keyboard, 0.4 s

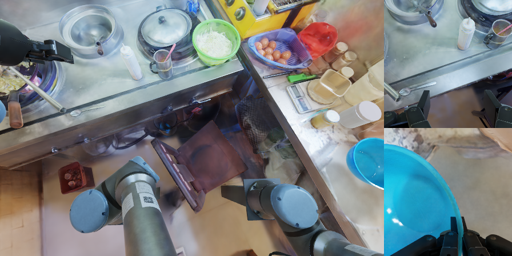R 738 577 53, -27 96 4, 95 27 -14, 4. L -329 333 289, -3 87 49, 100 1 5, 65. Camera 765, 2 95 32, 100 -2 0

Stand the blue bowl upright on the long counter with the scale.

R> d1 f15 w1 x4 L> d12 f7 s7 q2 x1
